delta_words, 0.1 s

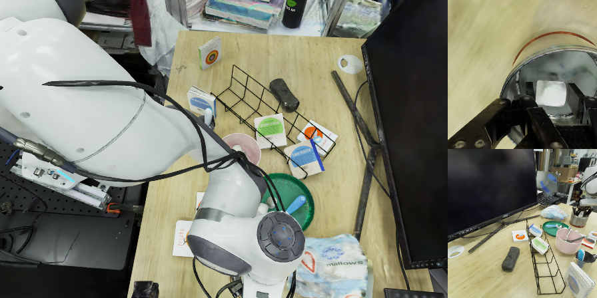R 69 746 38, -4 99 -10, 82 9 56, 41. Camera 797, 0 89 46, 100 0 0

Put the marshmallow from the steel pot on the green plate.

R right 4 down 5 near 3 cw 1 close 40
